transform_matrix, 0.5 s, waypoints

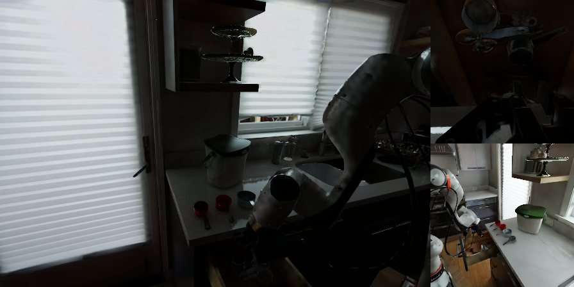R 443 154 1, 42 -17 -89, 37 93 0, 25. Camera 52 613 543, 76 -59 -29, -61 -80 3
matrix: -0.829 0.371 0.419 0.443 0.329 0.929 -0.172 0.154 -0.453 -0.005 -0.891 0.001; gripper: 0.025

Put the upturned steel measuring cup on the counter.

matrix: -0.830 0.380 0.408 0.471 0.341 0.925 -0.167 0.150 -0.441 0.000 -0.898 -0.069
